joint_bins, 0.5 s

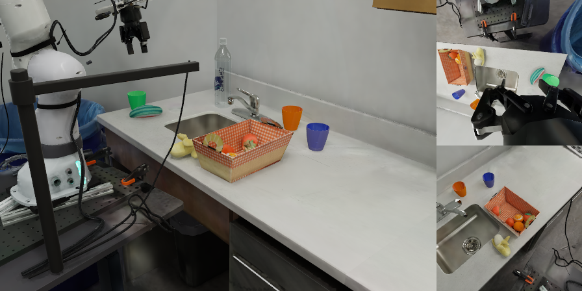R joints 0 -15 24 -131 -5 112 29, 423 153 284, -1 -20 -98, 8 98 -20, 88. Camera -540 -1071 608, 69 60 -41, 66 -75 0

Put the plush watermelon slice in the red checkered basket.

120 177 122 156 147 137 143 254
